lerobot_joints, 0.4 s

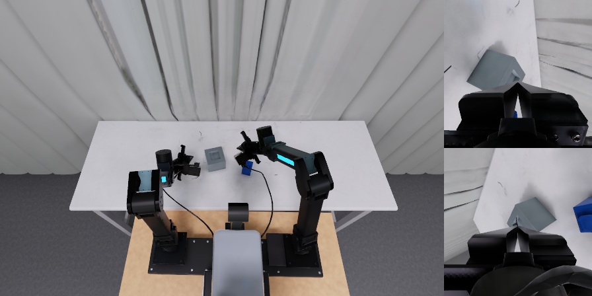R joints 19 109 63 -2 -27 -109, 419 -21 166, 40 63 -67, -49 -47 -74, 0. L joints 6 93 29 25 32 107, 373 202 152, 71 -46 -54, 52 -19 84, 0. Camera -185 43 1132, 53 1 -85, 2 -100 0
{"right_j1.pos": 19.1, "right_j2.pos": 109.0, "right_j3.pos": 63.0, "right_j4.pos": -2.5, "right_j5.pos": -27.0, "right_j6.pos": -108.7, "right_grip.pos": 0, "left_j1.pos": 6.3, "left_j2.pos": 92.7, "left_j3.pos": 28.9, "left_j4.pos": 24.5, "left_j5.pos": 32.3, "left_j6.pos": 107.0, "left_grip.pos": 0}

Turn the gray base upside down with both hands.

{"right_j1.pos": 20.7, "right_j2.pos": 119.1, "right_j3.pos": 77.9, "right_j4.pos": -17.2, "right_j5.pos": -28.8, "right_j6.pos": -129.3, "right_grip.pos": 0, "left_j1.pos": 7.1, "left_j2.pos": 103.6, "left_j3.pos": 36.7, "left_j4.pos": 20.8, "left_j5.pos": 39.0, "left_j6.pos": 126.4, "left_grip.pos": 0}
